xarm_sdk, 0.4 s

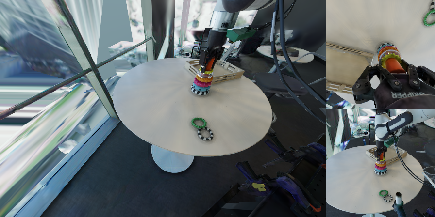R 680 29 135, -1 0 -100, -12 99 0, 65. Camera 346 472 371, 60 -34 -72, -48 -88 1
arm.set_servo_cartesian([680.3, 28.6, 135.1, -180.0, -0.4, -173.2])
arm.set_gripper_position(633)

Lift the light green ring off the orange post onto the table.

arm.set_servo_cartesian([680.7, 28.4, 175.0, -180.0, -0.3, -173.2])
arm.set_gripper_position(461)
